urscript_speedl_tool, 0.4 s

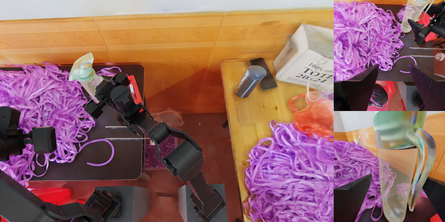R -270 686 366, -78 15 60, 61 0 79, 84. L -368 556 146, -1 90 44, 100 -1 5, 56. Camera 815, -1 93 36, 100 1 0

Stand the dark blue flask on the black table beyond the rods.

speedl(in_tool([0.087, 0.038, -0.148, -0.15, -0.19, 0.07]), a=5) # right
rq_move(4) # right
speedl(in_tool([0.000, 0.000, 0.000, 0.00, 0.00, 0.00]), a=5) # left
rq_move(87) # left
